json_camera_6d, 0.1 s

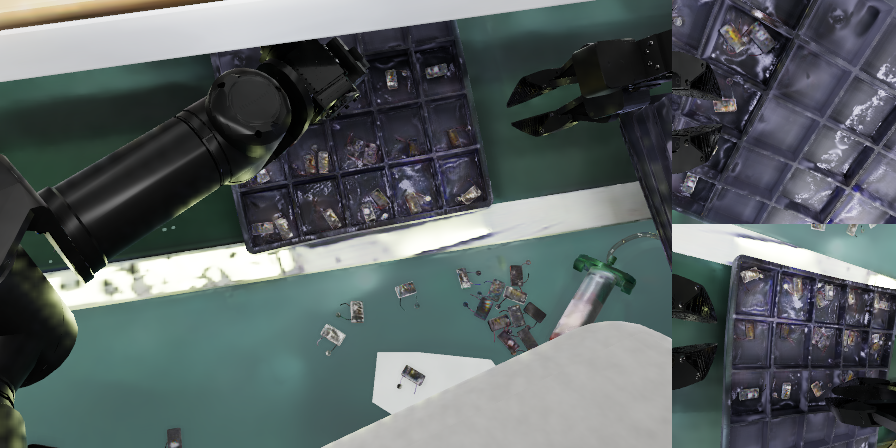R 241 -148 805, -52 13 84, -25 -97 -1, 20. L 13 -202 848, 17 -22 96, 75 -61 -27, 23. Camera 861, 0 -34 -94
{"right": {"position": [0.241, -0.148, 0.805], "rotation": [-0.813, 0.217, -0.540, -0.251, -0.968, -0.011], "gripper": 0.020}, "left": {"position": [0.013, -0.202, 0.848], "rotation": [-0.642, -0.764, -0.065, 0.749, -0.606, -0.270], "gripper": 0.023}}

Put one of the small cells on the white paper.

{"right": {"position": [0.241, -0.148, 0.805], "rotation": [-0.813, 0.218, -0.540, -0.252, -0.968, -0.011], "gripper": 0.019}, "left": {"position": [0.013, -0.199, 0.848], "rotation": [-0.643, -0.763, -0.062, 0.747, -0.608, -0.269], "gripper": 0.024}}
